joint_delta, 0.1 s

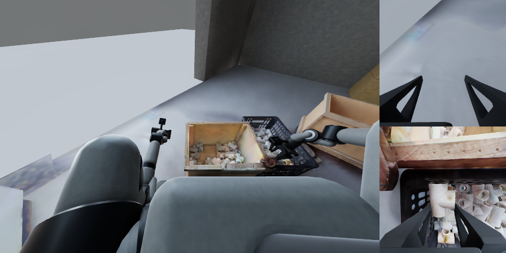R joints -47 76 -72 -75 14 -25 -61, 352 -397 199, -14 40 -90, 99 2 -14, 47. L joints 6 14 0 -98 -1 39 -1, 593 272 122, 75 11 -65, -3 -98 -20, 89. Torso joints 15. Base. Camera 63 60 740, 69 0 -72, 0 -100 0

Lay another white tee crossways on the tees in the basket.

R521486507521491493511489 B500500500
